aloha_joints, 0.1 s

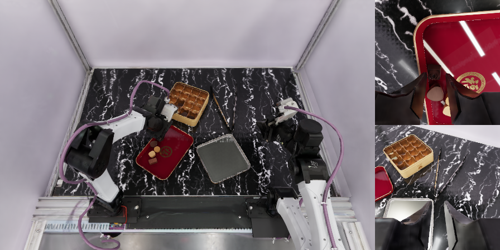R joints -1 32 37 -20 -25 -6, 248 -238 247, 88 41 -25, 43 -90 0, 22. L joints -26 96 56 -26 4 8, 306 151 37, 34 -24 -91, -58 -81 -1, 30. Camera -186 22 938, 52 0 -86, 1 -100 0
[-0.462, 1.681, 0.978, -0.450, 0.061, 0.145, 0.34, -0.012, 0.566, 0.639, -0.352, -0.433, -0.109, 0.25]

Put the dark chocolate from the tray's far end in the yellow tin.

[-0.459, 1.726, 0.986, -0.457, 0.058, 0.140, 0.35, -0.012, 0.566, 0.639, -0.352, -0.433, -0.109, 0.25]
